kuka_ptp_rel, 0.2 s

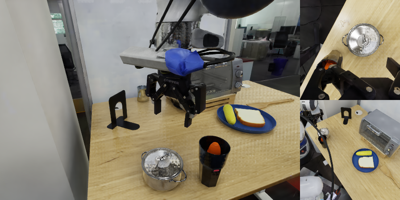R joints 34 8 -7 -116 1 125 113, 515 276 206, 1 3 -100, 100 6 1, 88. Camera 304 548 417, 66 -63 -42, -70 -72 -3

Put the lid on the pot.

PTP_REL {A1 0.00, A2 0.09, A3 0.02, A4 0.07, A5 0.13, A6 0.07, A7 -0.09}
GRIP(88.4)
